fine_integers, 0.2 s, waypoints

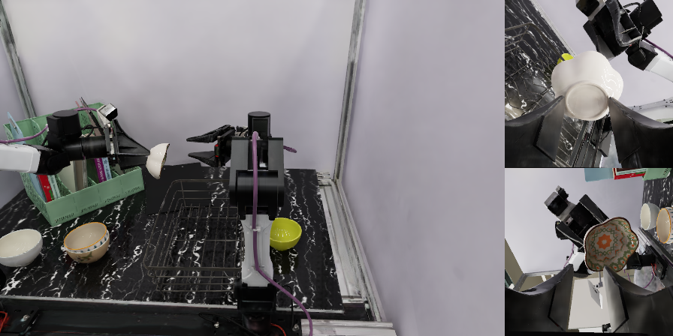R 326 -127 311, 30 95 -4, -12 -1 -99, 38. L 306 1 294, 39 -92 -5, -58 -29 76, 54. Camera -547 -319 732, 87 4 -48, 4 -100 0
32598,-12683,31105,-15793,3387,-1494,3794,30632,59,29387,16739,-2539,8384,5354

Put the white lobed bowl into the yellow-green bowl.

31996,-12408,31139,-15700,3320,-1436,3900,30632,59,29386,16740,-2538,8384,1240
